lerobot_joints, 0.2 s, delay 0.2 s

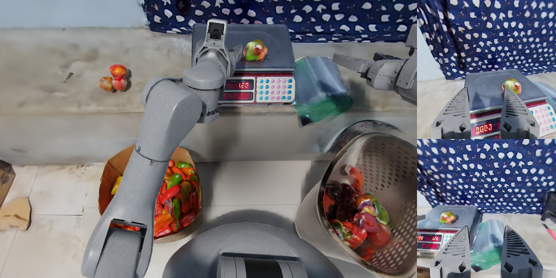R joints -6 -51 -25 -111 100 -55 -52, 719 -221 685, 85 11 -52, 12 -99 -2, 101. L joints 11 18 18 -101 -54 65 38, 785 136 646, 88 -9 -46, -11 -99 -2, 102. Base. Camera 237 140 1117, 46 3 -89, 6 -100 0
{"right_j1.pos": -6.3, "right_j2.pos": -50.8, "right_j3.pos": -24.9, "right_j4.pos": -110.6, "right_j5.pos": 100.0, "right_j6.pos": -55.1, "right_j7.pos": -52.2, "right_grip.pos": 84, "left_j1.pos": 11.3, "left_j2.pos": 17.6, "left_j3.pos": 18.4, "left_j4.pos": -100.5, "left_j5.pos": -54.0, "left_j6.pos": 64.7, "left_j7.pos": 38.0, "left_grip.pos": 85, "forward.pos": 0.0, "left.pos": 0.0, "turn_left.pos": 0.0}

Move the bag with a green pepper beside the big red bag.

{"right_j1.pos": -6.3, "right_j2.pos": -50.8, "right_j3.pos": -24.9, "right_j4.pos": -110.6, "right_j5.pos": 100.0, "right_j6.pos": -55.1, "right_j7.pos": -52.2, "right_grip.pos": 85, "left_j1.pos": 10.0, "left_j2.pos": 13.7, "left_j3.pos": 22.5, "left_j4.pos": -98.2, "left_j5.pos": -53.3, "left_j6.pos": 62.0, "left_j7.pos": 39.5, "left_grip.pos": 86, "forward.pos": 0.0, "left.pos": 0.0, "turn_left.pos": 0.0}
